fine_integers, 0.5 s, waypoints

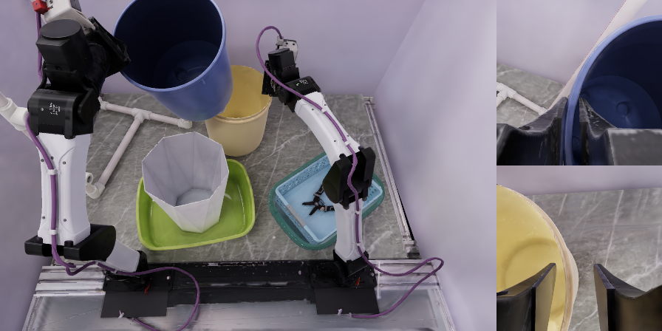R 543 -104 254, 85 3 -53, -1 -100 -8, 39. L 387 271 521, 99 5 -13, 10 -91 40, 13. Camera -170 16 954, 51 -4 -86, -2 -100 3
54262,-10443,25359,-26909,774,-14868,3926,38733,27125,52118,21423,5107,18949,1278

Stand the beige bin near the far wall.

53874,-10169,24431,-26316,891,-15393,4000,38733,27125,52118,21423,5107,18949,0
